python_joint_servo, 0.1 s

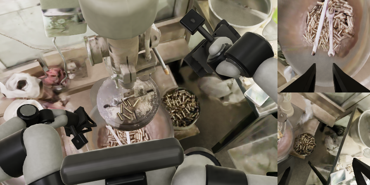R joints -113 102 -80 -141 83 64 -2, 286 -257 619, 60 -2 -80, 47 -80 37, 89. L joints -10 76 -42 -125 -48 -39 -32, 259 109 237, -8 -58 -81, -30 79 -54, 25. Camera -78 -10 1203, 42 -8 -91, -19 -98 0
right.servo_j([-1.968, 1.783, -1.405, -2.461, 1.445, 1.119, -0.035])
right.gripper.move(0.089)
left.servo_j([-0.177, 1.331, -0.731, -2.190, -0.837, -0.688, -0.559])
left.gripper.move(0.025)

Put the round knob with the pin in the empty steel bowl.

left.servo_j([-0.263, 1.371, -0.731, -2.145, -0.559, -0.716, -0.646])
